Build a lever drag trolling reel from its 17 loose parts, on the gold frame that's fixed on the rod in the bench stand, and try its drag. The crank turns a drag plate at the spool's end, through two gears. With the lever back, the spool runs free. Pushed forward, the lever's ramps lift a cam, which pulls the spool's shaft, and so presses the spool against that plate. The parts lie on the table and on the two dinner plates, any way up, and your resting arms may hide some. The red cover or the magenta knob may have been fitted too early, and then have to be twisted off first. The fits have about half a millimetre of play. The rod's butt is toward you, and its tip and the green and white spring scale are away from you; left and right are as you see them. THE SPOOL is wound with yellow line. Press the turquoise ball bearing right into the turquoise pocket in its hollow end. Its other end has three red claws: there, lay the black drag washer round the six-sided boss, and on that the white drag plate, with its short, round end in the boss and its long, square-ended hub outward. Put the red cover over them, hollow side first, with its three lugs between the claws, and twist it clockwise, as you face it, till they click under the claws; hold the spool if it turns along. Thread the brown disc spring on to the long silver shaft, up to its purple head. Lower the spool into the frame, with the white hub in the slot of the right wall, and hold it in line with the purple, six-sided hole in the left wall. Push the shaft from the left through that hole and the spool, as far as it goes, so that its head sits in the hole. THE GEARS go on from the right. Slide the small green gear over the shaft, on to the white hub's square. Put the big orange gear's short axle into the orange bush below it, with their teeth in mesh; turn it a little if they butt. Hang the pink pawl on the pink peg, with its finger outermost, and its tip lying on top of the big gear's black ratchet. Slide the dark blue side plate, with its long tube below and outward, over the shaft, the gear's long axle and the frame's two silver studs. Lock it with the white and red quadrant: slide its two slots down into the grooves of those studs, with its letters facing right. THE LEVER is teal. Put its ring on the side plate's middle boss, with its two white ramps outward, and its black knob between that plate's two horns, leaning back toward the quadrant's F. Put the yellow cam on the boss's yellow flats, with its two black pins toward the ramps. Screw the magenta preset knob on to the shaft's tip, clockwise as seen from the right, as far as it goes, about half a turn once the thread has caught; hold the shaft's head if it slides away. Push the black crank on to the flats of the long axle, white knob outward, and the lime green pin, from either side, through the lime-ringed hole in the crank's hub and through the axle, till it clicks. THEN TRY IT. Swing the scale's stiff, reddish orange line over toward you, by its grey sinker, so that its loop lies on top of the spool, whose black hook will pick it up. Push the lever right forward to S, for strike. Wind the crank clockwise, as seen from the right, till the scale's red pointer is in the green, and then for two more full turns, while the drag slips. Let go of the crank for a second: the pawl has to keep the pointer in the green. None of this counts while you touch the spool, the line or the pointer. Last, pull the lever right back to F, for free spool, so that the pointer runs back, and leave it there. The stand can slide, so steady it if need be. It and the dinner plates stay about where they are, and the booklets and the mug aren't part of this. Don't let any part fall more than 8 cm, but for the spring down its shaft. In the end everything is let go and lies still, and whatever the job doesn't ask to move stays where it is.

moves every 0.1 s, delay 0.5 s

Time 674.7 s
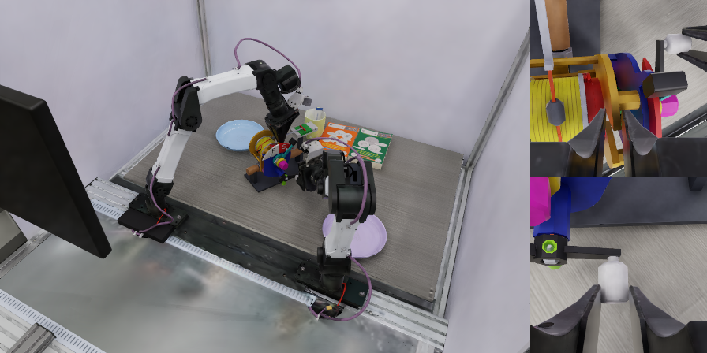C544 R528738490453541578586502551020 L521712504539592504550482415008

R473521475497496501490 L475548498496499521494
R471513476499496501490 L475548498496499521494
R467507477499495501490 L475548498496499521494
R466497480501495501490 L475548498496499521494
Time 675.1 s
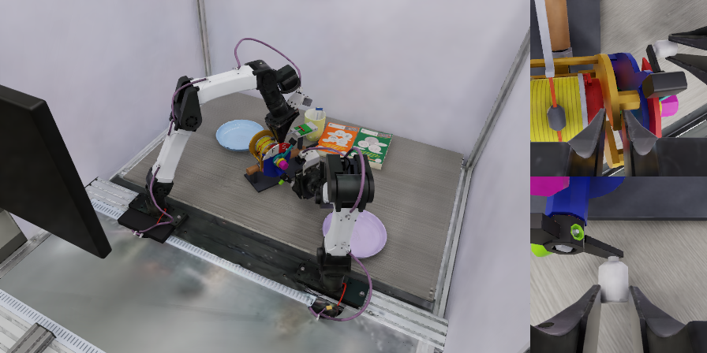C544 R523744488449538577584502555020 L521712504539592504550482415008

R463488482502495503490 L475548498496499521494
R469489484501493504490 L475548498496499521494
R474490486501492505490 L475548498495498520494
R478491489501491505490 L476548498495498520494
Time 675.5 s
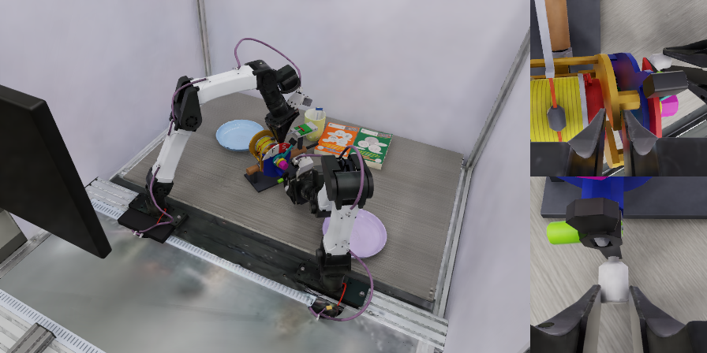C544 R519745486451535580585499553020 L521712504539592504549482415008

R479492489501491505490 L476548498495498520494
R479492490501490505490 L476548498495498520494
R479492490501490505490 L476548498495498520494
R479492490501490505490 L476548497495498520494
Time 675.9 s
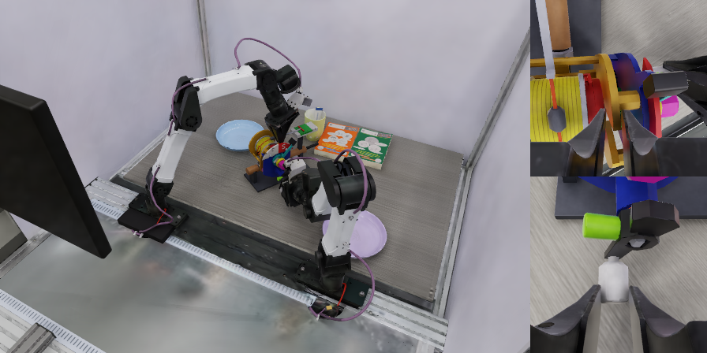C544 R515744484455536582587497550020 L521712504539592504549483415008

R479492490501490505490 L476548497495498520494
R475487490503491505490 L476548498495498520494
R471482490504492505490 L476548498495498520494
R469472490505493506490 L476548498495498520494
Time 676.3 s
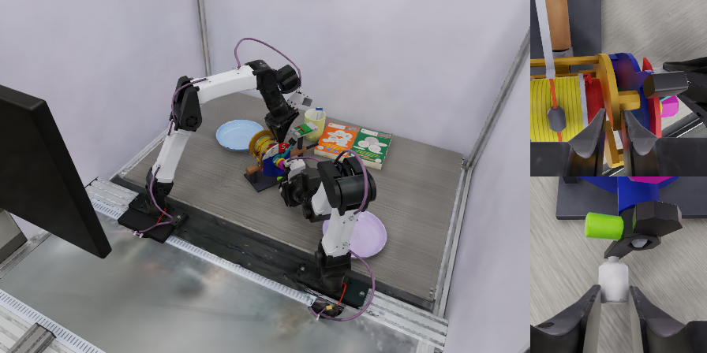C544 R515744484455536582587497549020 L521712504539592504549483415008

R467461491507494507490 L476548498495498520494
R471453493508494507490 L476548498495498520494
R477448498509496506490 L476548498495498520494
R487447504508498505490 L476548498495498520494
R493446508509499504490 L476548498495498520494
R501447511509501503490 L476548498495498520494
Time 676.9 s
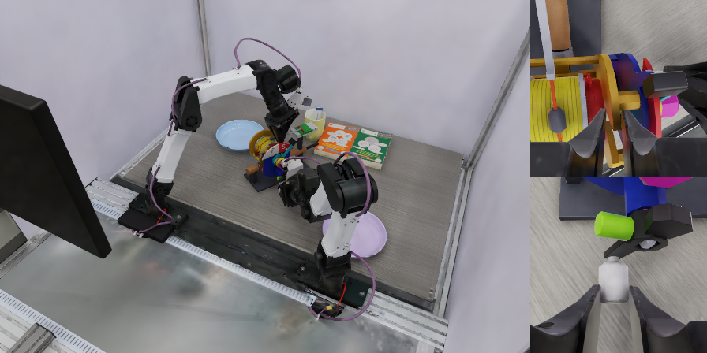C544 R513743482456536582587496548020 L521712504539592504549483415008

R507448514509502502490 L476548498495498520494
R515453517509503501490 L476548498495498520494
R521457519508504500490 L476548497495498520494
R527465520507504499490 L476548498495498520494
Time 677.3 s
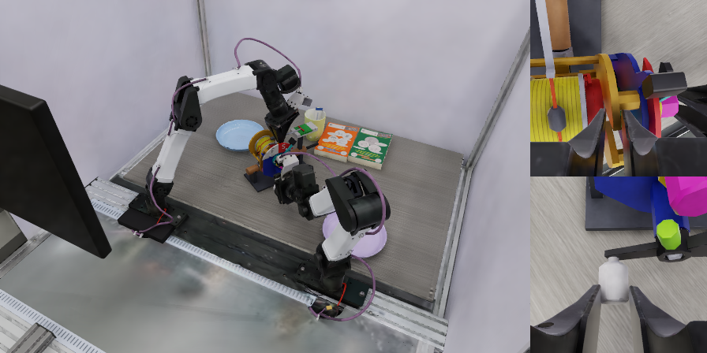C544 R509735480455537581587497549020 L521712504539592504549483415008

R533472522506506496490 L476548498495498520494
R538482522506506495490 L476548498495498520494
R542491523505507492490 L476548498495498520494
R545502522503508491490 L476548498495498520494
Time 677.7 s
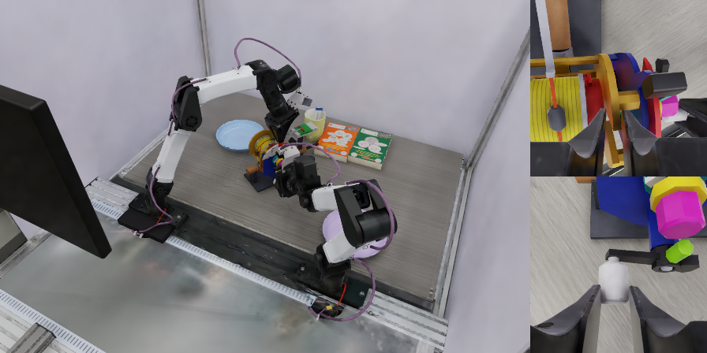C544 R510729480453538580586499550020 L521712504539592504549483415008

R547512522501508489490 L476548498495498520494
R546523520500508489490 L476548497495498520494
R542533515497507489490 L476548497495498520494
R528542505494503493490 L476548497495498520494
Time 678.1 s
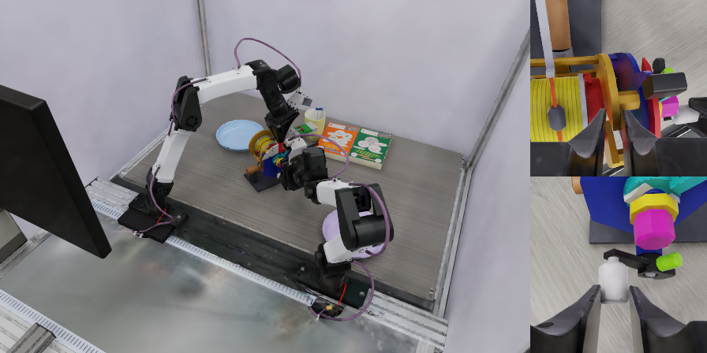C544 R514724482449537578585505553020 L521712504539592504549483415008

R516545496492500496490 L476548498495498520494
R508545490492498498490 L476548497495498520494
R502547486492497500490 L476548497495498520494
R496548482492496501490 L476548498495498520494
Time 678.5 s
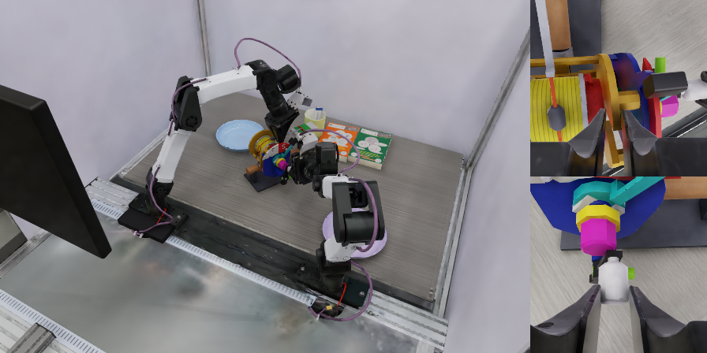C544 R525725489455537581587501549020 L521712504539592504549483415008

R492547479492495501490 L476548498495498520494
R487543477494495501490 L476548497495498520494
R484541475494495501490 L476548497495498520494
R479538473494495501490 L476548498495498520494
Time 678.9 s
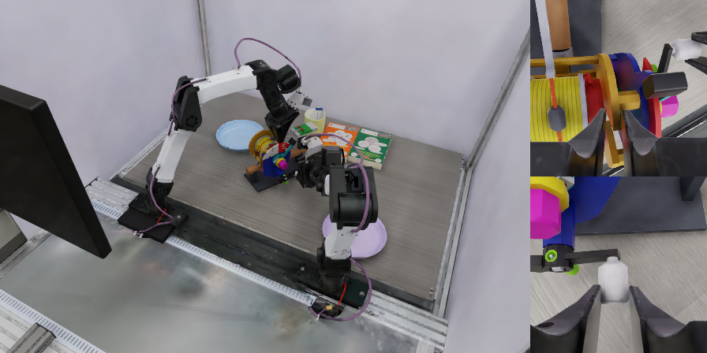C544 R528734491455540580587501549020 L521712504539592504549483415008

R476533473495495501490 L476548498495498520494
R474525474496496501490 L476548497495498520494
R473519476498496501490 L476548497495498520494
R471510478499497501490 L476548497495498520494
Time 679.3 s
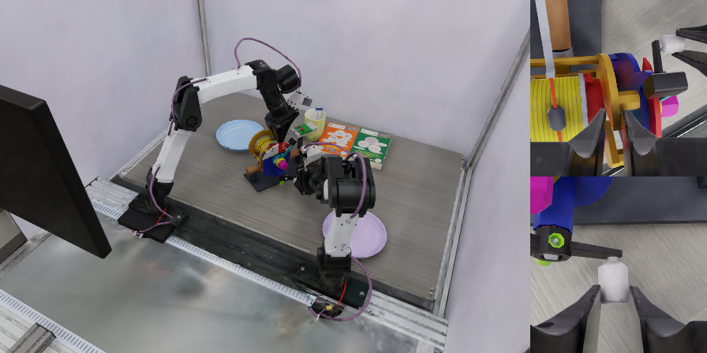C544 R526741490452538579585501552020 L521712504539592504549483415008

R468504480500496502490 L476548498495498520494
R466495481501495502490 L476548498495498520494
R463486483502494504490 L476548497495498520494
R464477485503494505490 L476548497495498520494
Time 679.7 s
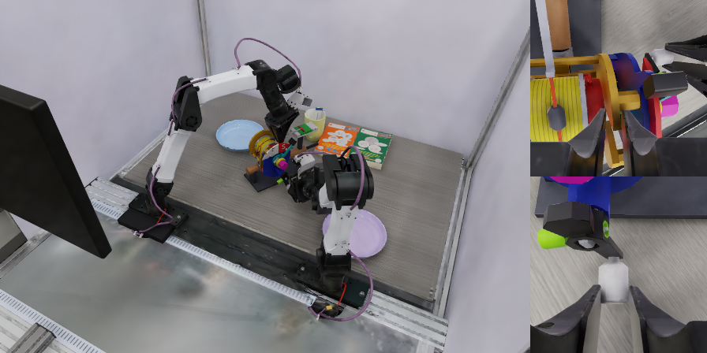C544 R520745487451536579585500553020 L521712504539592504549483415008

R464468487505494506490 L476548497495498520494
R468459490507494506490 L476548497495498520494
R474452495508496506490 L476548497495498520494
R482449500508497505490 L476548497495498520494
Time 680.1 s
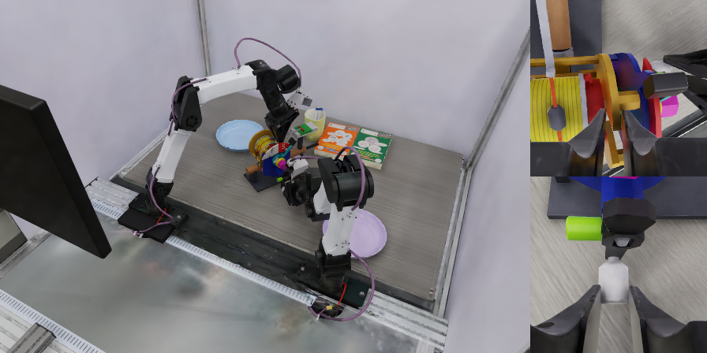C544 R516745485455535582587496549020 L520712504539592504549483414008

R489447505508499504490 L476548497495498520494
R497448508509500503490 L476548497495498520494
R503447511509502503490 L476548497495498520494
R510451515509503501490 L476548497495498520494
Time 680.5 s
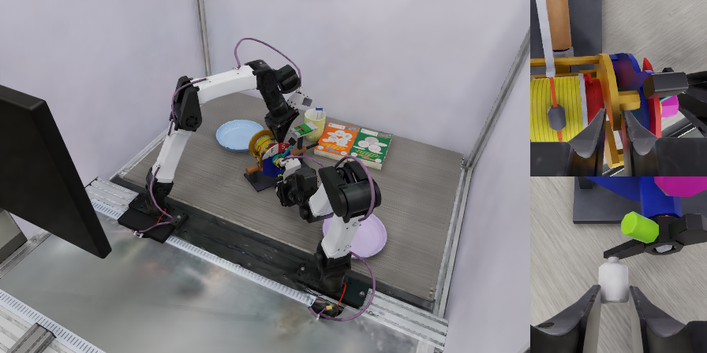C544 R510740481455535582587496549020 L520712504539592504549483414008

R516456517508503500490 L476548497495498520494
R523462518507504499490 L476548497495498520494
R529467520507505498490 L476548497495498520494
R535476521506505496490 L476548497495498520494
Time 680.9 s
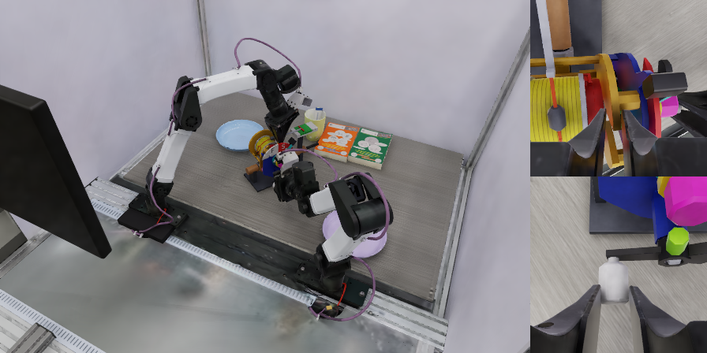C544 R509732480455536581587497550020 L520712504539592504549483414008

R539486521504506494490 L476548497495498520494
R541496521503506492490 L476548497495498520494
R544506520501507491490 L476548497495498520494
R540520516498506491490 L476548497495498520494
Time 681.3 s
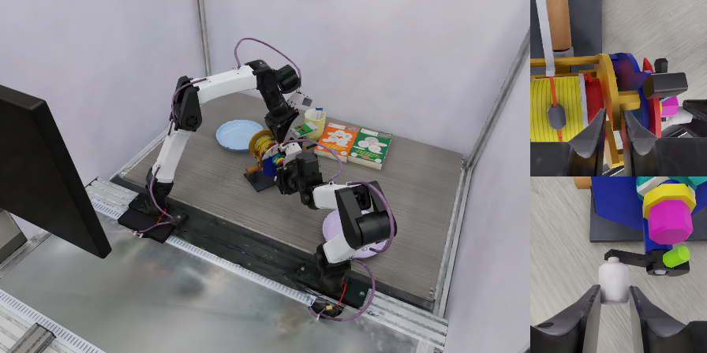C544 R511726481453537580586501550020 L520712504539592504549483414008

R533529509495504493490 L476548497495498520494
R524537502493501495490 L476548497495498520494
R518541497492499497490 L476548497495498520494
R512545493491498499490 L476548497495498520494
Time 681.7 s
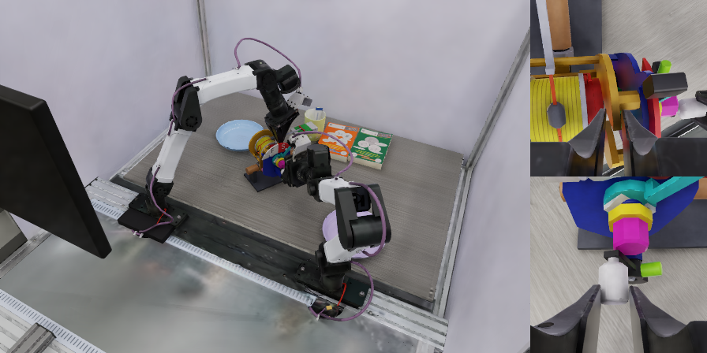C544 R519722486453536581587501550020 L520712504539592504549483414008

R507548489491497500490 L476548497495498520494
R501548485492497500490 L476548497495498520494
R496548481492496501490 L476548497495498520494
R491545478493495501490 L476548497495498520494
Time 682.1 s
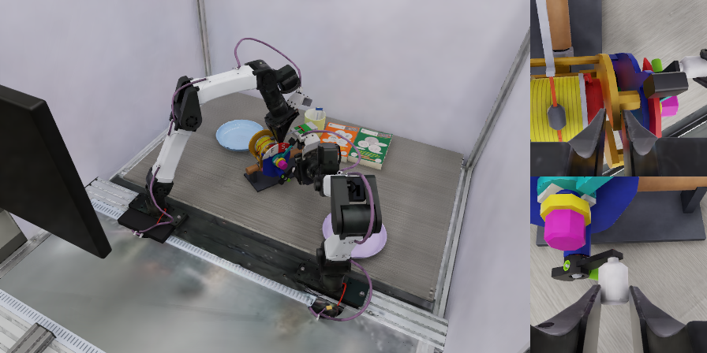C544 R527728490456538581588499548020 L520712504539592504549483414008

R488543476493495501490 L476548497495498520494
R483540474493495501490 L476548497495498520494
R478539472493495501490 L476548497495498520494
R475532472494496501490 L476548497495498520494
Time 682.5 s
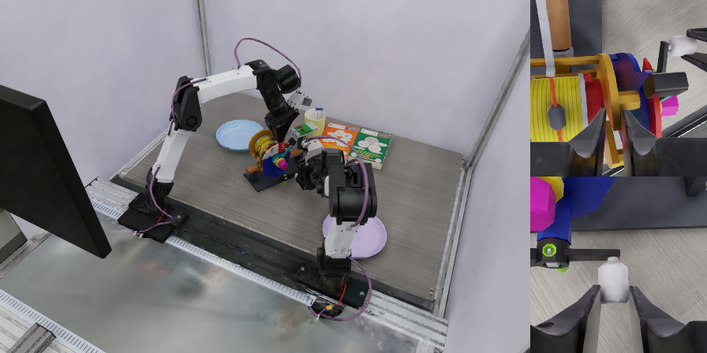C544 R528737491454540579587501550020 L520712504539592504549483414008

R474526473496496501490 L476548497495498520494
R472517476498496501490 L476548497495498520494
R469511477499495501490 L476548497495498520494
R466502478500495502490 L476548497495498520494
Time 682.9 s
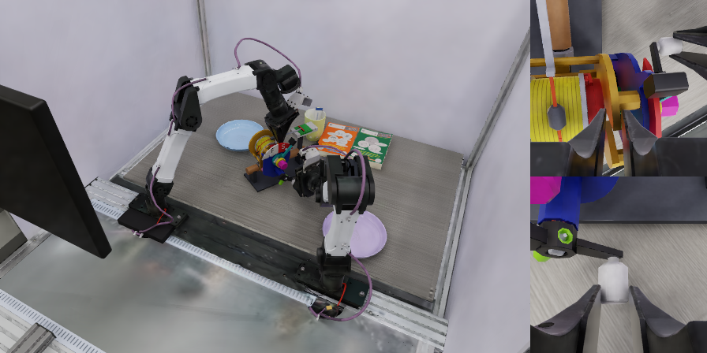C544 R524743489451538578585501553020 L520712504539592504549483414008

R465493481502495503490 L476548497495498520494
R464484483503495504490 L476548497495498520494
R465475486504494505490 L476548497495498520494
R467466488505494505490 L476548497495498520494
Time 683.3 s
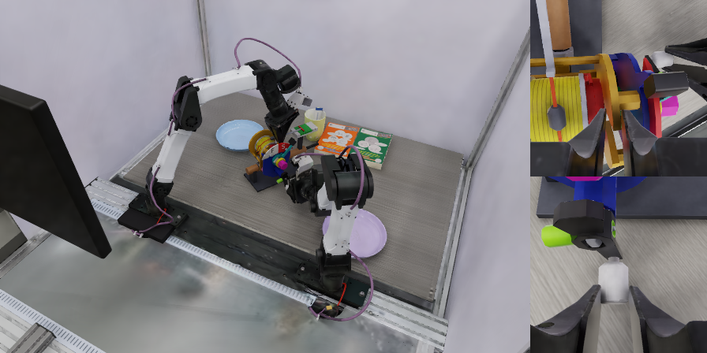C544 R519745486452535580585499552020 L520712504539592504549483414008

R468457491507494506490 L476548497495498520494
R476452496508496506490 L476548497495498520494
R484449501508498505490 L476548497495498520494
R491448506508499504490 L476548497495498520494
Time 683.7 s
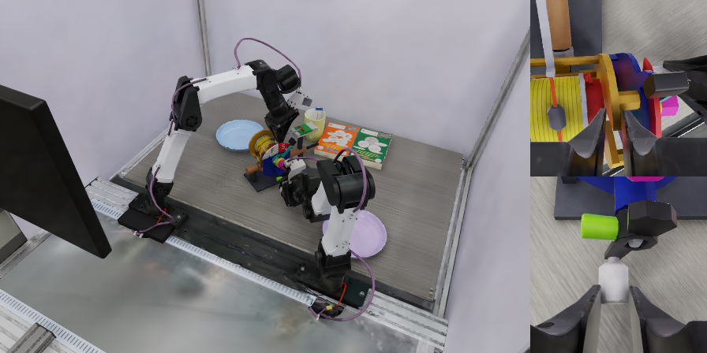C544 R515744484456536582587496548020 L520712504539592504549483414008

R497446509509500503490 L476548497495498520494
R505449512509502502490 L476548497495498520494
R512452515508503501490 L476548497495498520494
R510459514509502502490 L476548497495498520494
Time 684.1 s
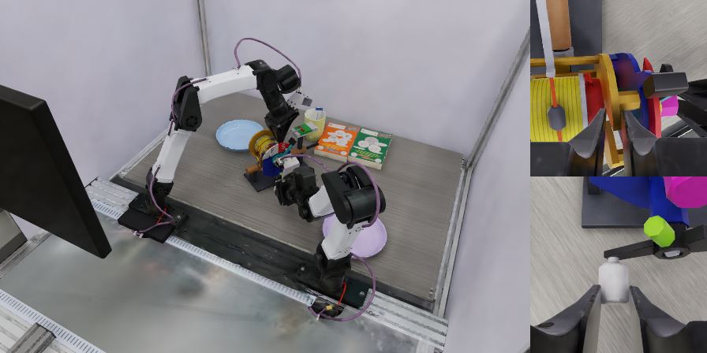C544 R510738481455536582587497549020 L520712504539592504549483414008

R508465513509502502490 L476548497495498520494
R506472512510503501490 L476548497495498520494
R505474512510503500490 L476548497495498520494
R505474512510503501490 L476548497495498520494
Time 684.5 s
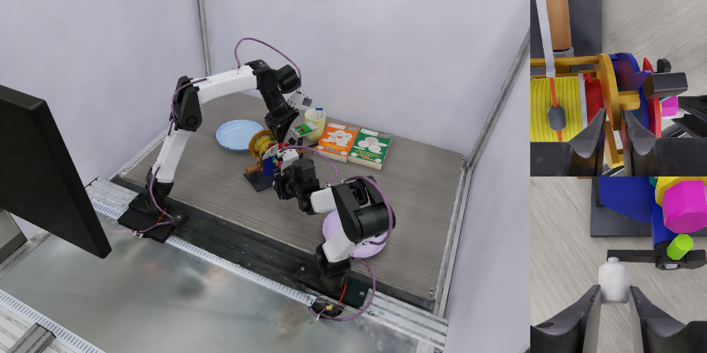C544 R509731480454537581587498550020 L520712504539592504549483414008

R505474512510503501490 L476548497495498520494
R505475512510502501490 L476548497495498520494
R504476511510502500490 L476548497495498520494
R503479510509502500490 L476548497495498520494
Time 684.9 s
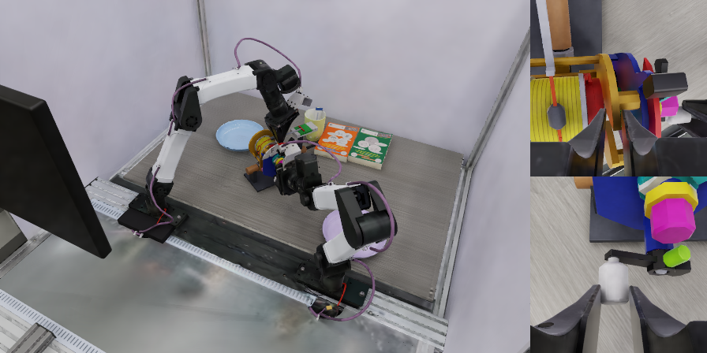C544 R510728481454537581587499550020 L520712504539592504549483414008

R501481509508502501490 L476548497495498520494
R501483509507502501490 L476548497495498520494
R500483509507502501490 L476548497495498520494
R500483509507502501490 L476548497495498520494
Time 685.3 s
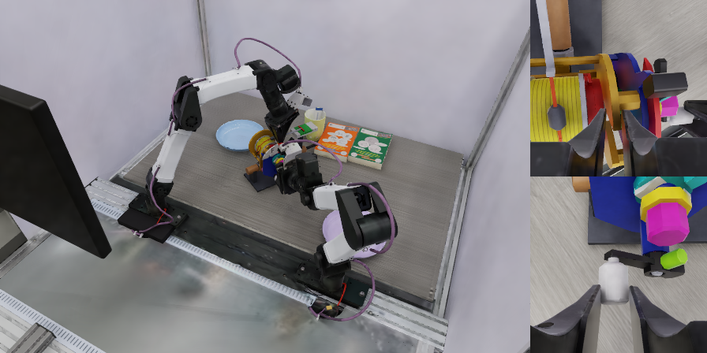C544 R511727481454535582587498549020 L520712504539592504549483414008

R500483509507502501490 L476548497495498520494
R500488506505501501490 L476548497495498520494
R501492504503501500490 L476548497495498520494
R500496501501500500490 L476548497495498520494
R501500499500500500490 L476548497495498520494
R500500499500500500535 L476548497495498520494
R500501499500500500535 L476548497495498520494
R500502498499500500532 L476548497495498520494
R499519490493498499500 L476548497495498520494
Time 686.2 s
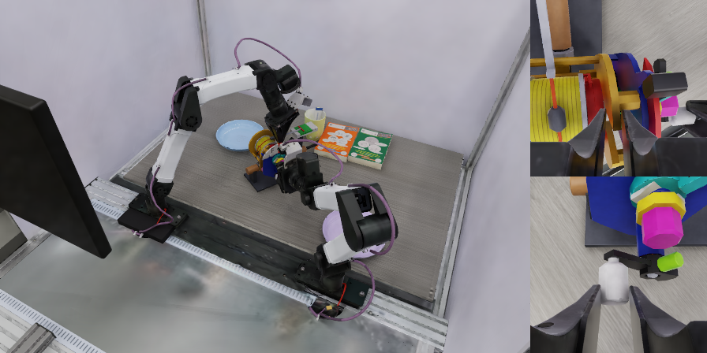C544 R511726481455535582587497549020 L520712504539592504549483414008

R498537484487497497500 L476548497495498520494
R498542482485497497500 L476548497495498520494
R498542482485497497500 L476548497495498520494
R499541483485497497500 L476548497495498520494
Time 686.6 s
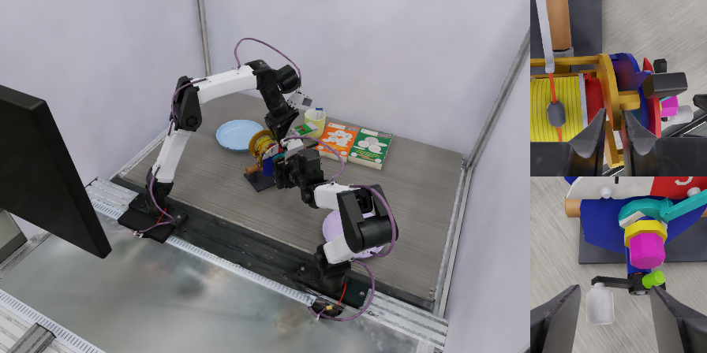C544 R512716486456524587588493546054 L520712504539592504549483414008

R500536485487498497500 L476548497495498520494
R499524489490498498500 L476548497495498520494
R498512493495499499500 L476548497495498520494
R499502493 L476548497495498520494
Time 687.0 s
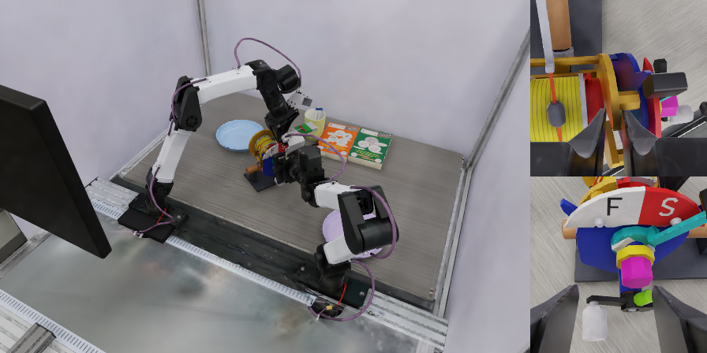C544 R512716486457523587588493546054 L520712504539592504549483414008

R501497492 L476548497495498520494
R503494489 L476548497495498520494
R504491489 L476548497495498520494
R504491490 L476548497495498520494
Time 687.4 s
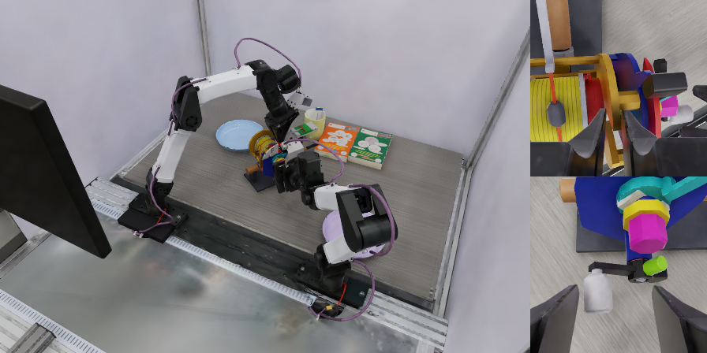C544 R513726482457534583588495547054 L520712504539592504549483414008

R504494493 L476548497495498520494
R505496493 L476548497495498520494
R505496493 L476548497495498520494
R505495493 L476548497495498520494
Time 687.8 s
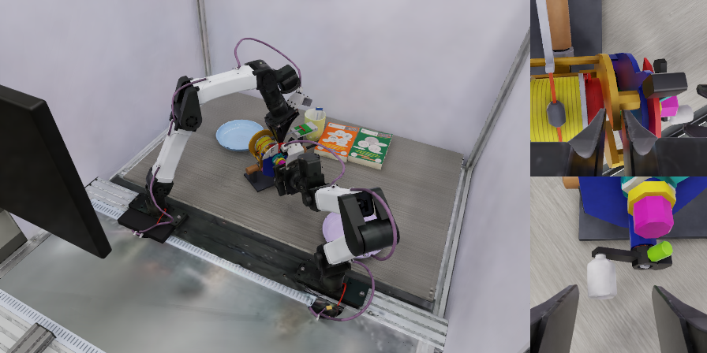C544 R513725479457535583588496548054 L520712504539592504549483414008

R505494495 L476548497495498520494
R505495498 L476548497495498520494
R504497499 L476548497495498520494
R503498500 L476548497495498520494
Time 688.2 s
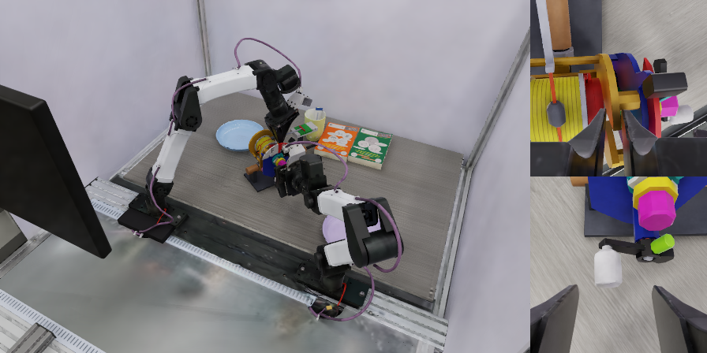C544 R514725477456535582587496549054 L520712504539592504549483414008

R502497501 L476548497495498520494
R502496502 L476548497495498520494
R502495502 L476548497495498520494
R502495502 L476548497495498520494
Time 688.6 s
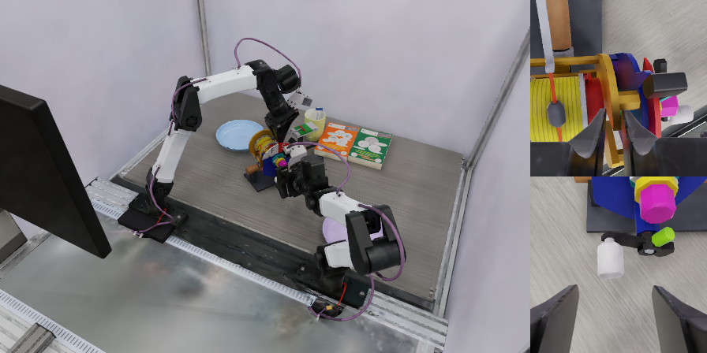C544 R514724475455535582587496549054 L520712504539592504549483414008

R501495502 L476548497495498520494
R501497501 L476548497495498520494
R500498501 L476548497495498520494
R500498501 L476548497495498520494
R500498501 L476548497495498520494
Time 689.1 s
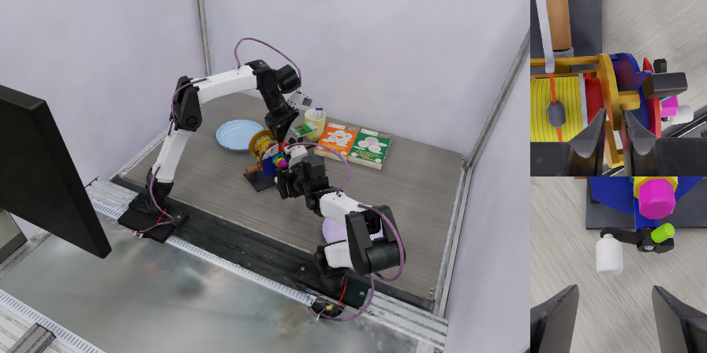C544 R515724475456536582587496548054 L520712504539592504549483414008

R500498501 L476548497495498520494
L476548497495498520494
L476548497495498520494
R499498501 L476548497495498520494
R499498501 L476548497495498520494
L476548497495498520494
L476548497495498520494
L476548497495498520494
L476548497495498520494
L476548497495498520494
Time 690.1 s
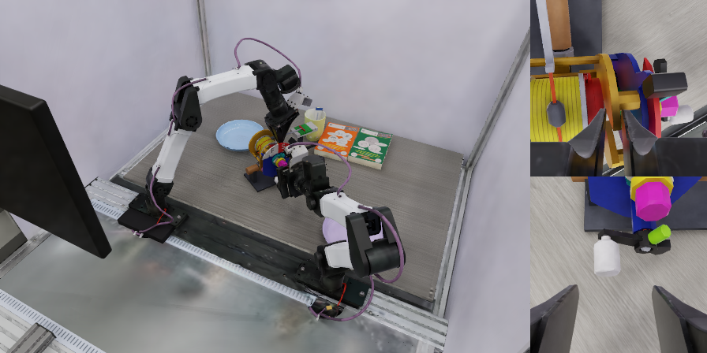C544 R515723475456535583588496548054 L520712504539592504549483414008

R501494500496498506487 L476548497495498520494
R502488499493496513487 L476548497495498520494
R507480503492496518490 L476548497495498520494
R508472506492497521500 L476548497495498520494
R505469509492497522500 L476548497495498520494
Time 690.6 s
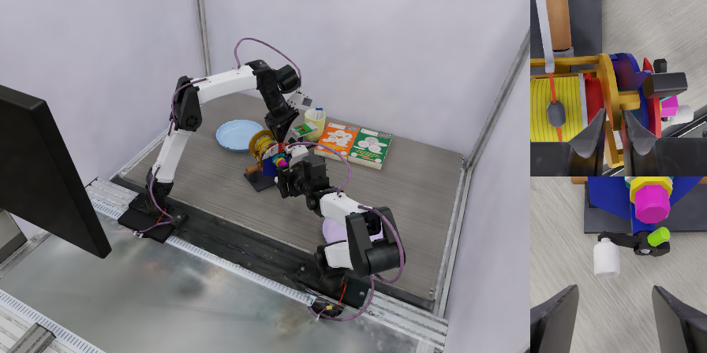C544 R515723475456534583588496548054 L520712504539592504549483414008

R504472510490496523500 L476548497495498520494
R504476511489496523500 L476548497495498520494
R505478512489496523500 L476548497495498520494
R503478513490497523500 L476548497495498520494
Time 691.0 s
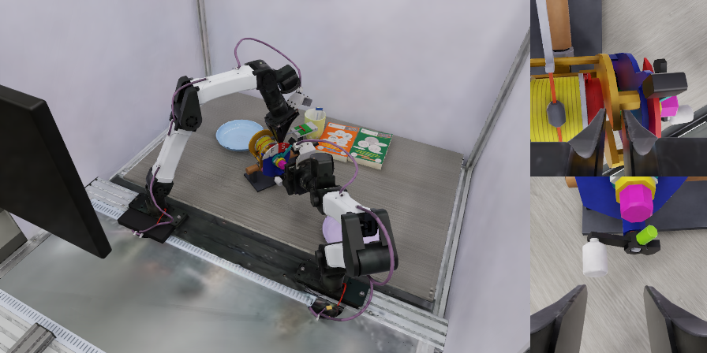C544 R520719477453532583588507547042 L520712504539592504549483414008

R503477516492497524500 L476548497495498520494
R502476519493497524500 L476548497495498520494
R504475523494498524500 L476548497495498520494
R504478525494498522500 L476548497495498520494
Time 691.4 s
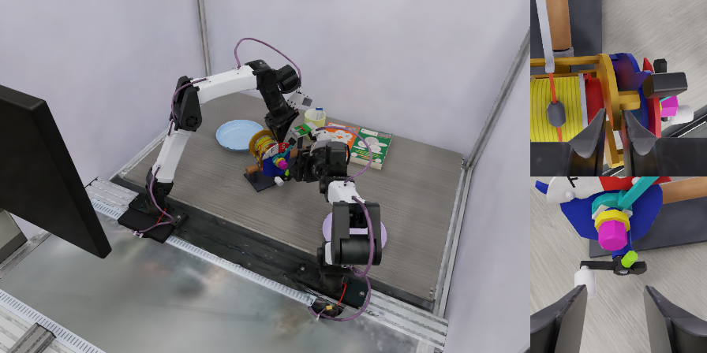C544 R524713482449528581585526545042 L520712504539592504549483414008

R504481526494498521500 L476548497495498520494
R504485528494498520500 L476548497495498520494
R504488527494499519500 L476548497495498520494
R502488521496499515500 L476548497495498520494
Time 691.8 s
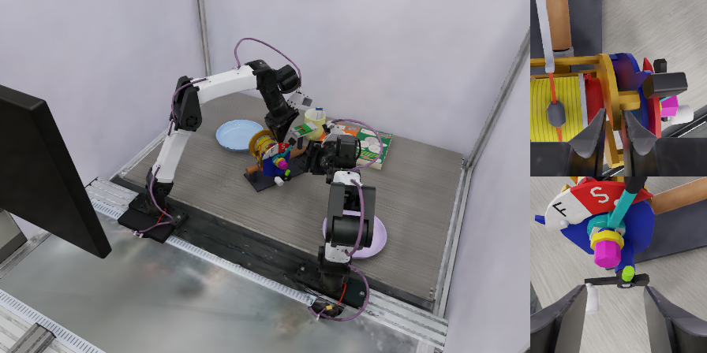C544 R527710488444524580578547541042 L520712504539592504549483414008

R497487517499499510500 L476548497495498520494
R493486515501499507500 L476548497495498520494
R492486514501499504500 L476548497495498520494
R491490513501499503500 L476548497495498520494
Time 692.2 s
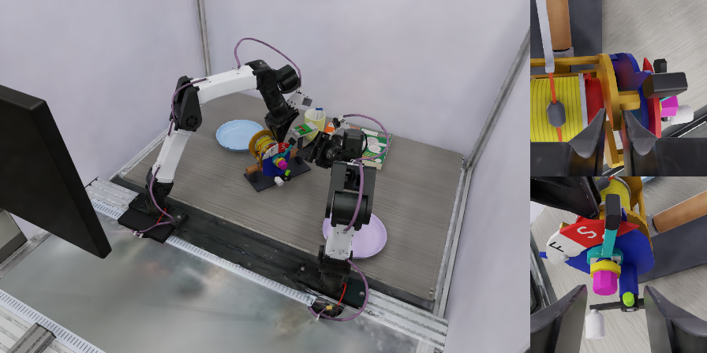C544 R530709496441519578568563536042 L520712504539592504549483414008

R490492512 L476548497495498520494
R491494511 L476548497495498520494
R492495511 L476548497495498520494
R492494512 L476548497495498520494
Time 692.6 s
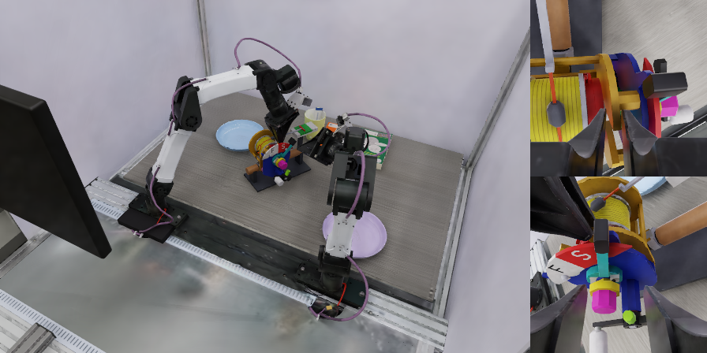C544 R530708500440515579564568535042 L520712504539592504549483414008

R493494512 L476548497495498520494
R493494511 L476548497495498520494
R496494509 L476548497495498520494
R497494508 L476548497495498520494
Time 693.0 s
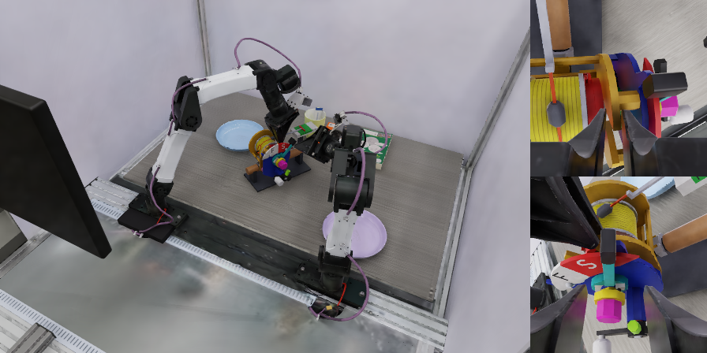C544 R527708501438515577563569537042 L520712504539592504549483414008

R497493507 L476548497495498520494
R497494507 L476548497495498520494
R497494507 L476548497495498520494
R498495506 L476548497495498520494
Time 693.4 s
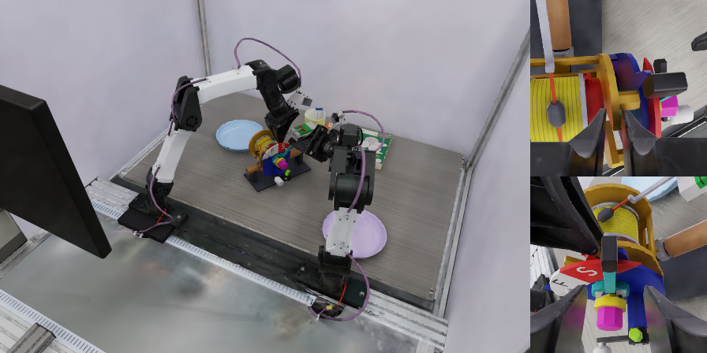C544 R526708502438514577563569537042 L520712504539592504549483414008

R499498503 L476548497495498520494
L476548497495498520494
L476548497495498520494
L476548497495498520494
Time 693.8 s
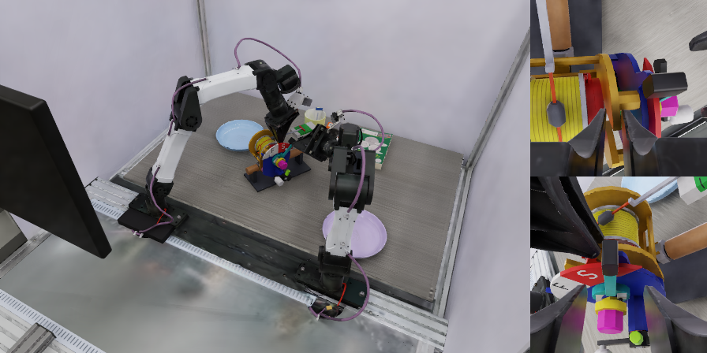C544 R526707503439514578563569537042 L520712504539592504549483414008

L476548497495498520494
L476548497495498520494
L476548497495498520494
L476548497495498520494
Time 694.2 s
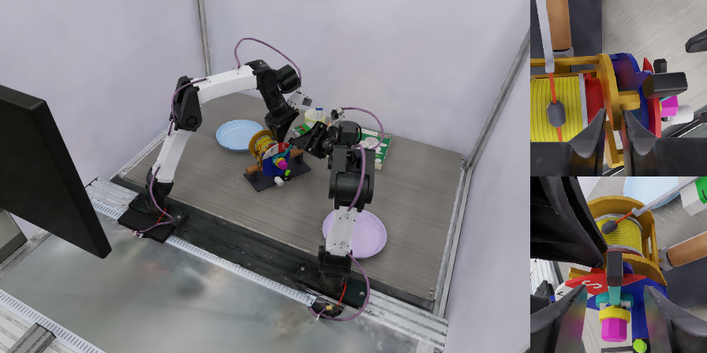C544 R526706504439513578562569537042 L520712504539592504549483414008

L476548497495498520494
L476548497495498520494
L476548497495498520494
L476548497495498520494
L476548497495498520494
L476548497495498520494
R499500501499500500489 L476548497495498520494
R498500503500500500489 L476548497495498520494
R498500504500500500492 L476548497495498520494
R498498506 L476548497495498520494
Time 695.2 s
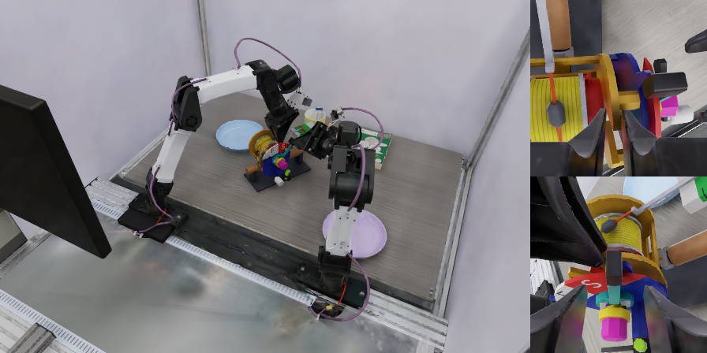C544 R526706504439514578562569536042 L520712504539592504549483414008

R499496506 L476548497495498520494
R498495507 L476548497495498520494
R498496506 L476548497495498520494
R498496507 L476548497495498520494
